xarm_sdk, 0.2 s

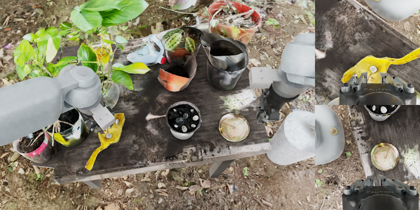R 448 -256 187, 0 0 -100, 99 -11 0, 14. L 467 228 77, 2 0 -100, -67 74 -1, 27. Camera 144 27 882, 46 3 -89, 0 -100 -3
right.set_servo_cartesian([448.3, -255.7, 186.9, 179.8, -0.1, 83.9])
right.set_gripper_position(119)
left.set_servo_cartesian([466.6, 227.8, 77.3, -179.3, 0.9, -137.9])
left.set_gripper_position(230)

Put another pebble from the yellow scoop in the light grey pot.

right.set_servo_cartesian([448.4, -255.8, 186.8, 179.9, -0.1, 84.0])
left.set_servo_cartesian([466.5, 230.5, 68.1, -179.6, 0.7, -137.1])
left.set_gripper_position(235)
